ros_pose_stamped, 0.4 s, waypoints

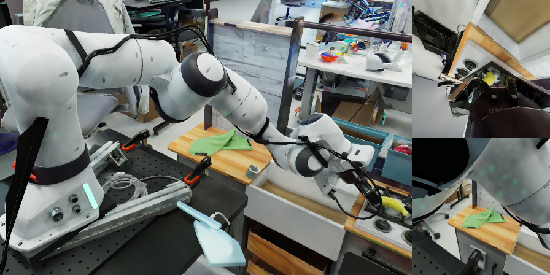R 649 -540 43, 26 -62 -75, 79 58 -21, 51. Camera -227 -594 722, 66 54 -53, 63 -77 0
pose: {position: {x: 0.6485, y: -0.5403, z: 0.0426}, orientation: {x: 0.390, y: 0.849, z: -0.242, w: 0.262}}
gripper: {position: 0.0505}

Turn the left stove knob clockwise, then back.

pose: {position: {x: 0.6417, y: -0.5285, z: 0.0664}, orientation: {x: 0.395, y: 0.846, z: -0.243, w: 0.264}}
gripper: {position: 0.0502}
